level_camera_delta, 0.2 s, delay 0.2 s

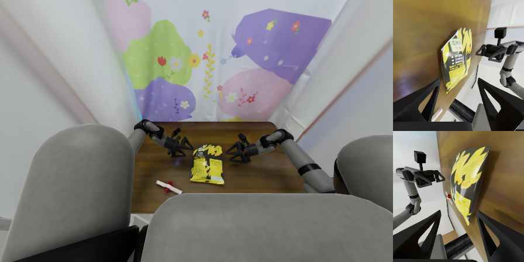R 178 553 349, -89 45 -2, 45 89 2, 73. L -42 549 372, 82 56 -8, 56 -83 -5, 79. Base. Camera 638, 1 72 69, 100 -1 0

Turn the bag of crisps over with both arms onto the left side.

R506504497498513504499 L499500500500500501499 B500500500
